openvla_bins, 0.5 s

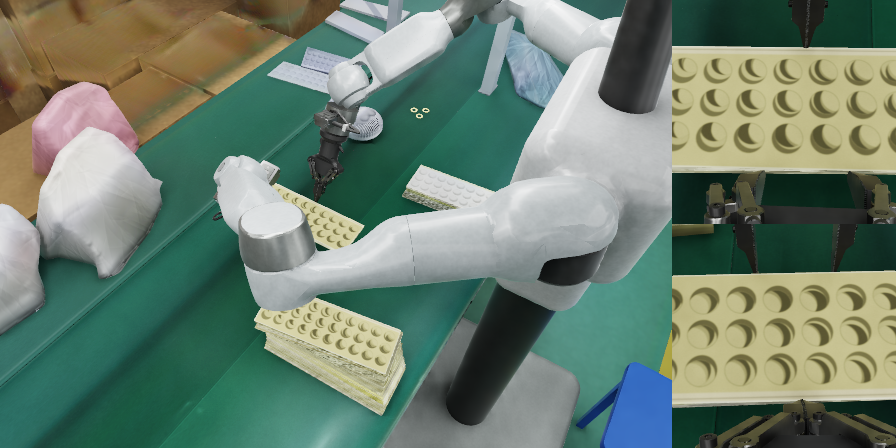R -51 -58 1262, -25 86 44, -84 -42 35, 0. L -112 13 1198, 24 30 92, 85 40 -35, 63. Camera 1031, 0 -65 -76

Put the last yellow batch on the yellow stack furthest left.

137 151 91 122 122 126 0 137 151 88 125 122 127 178
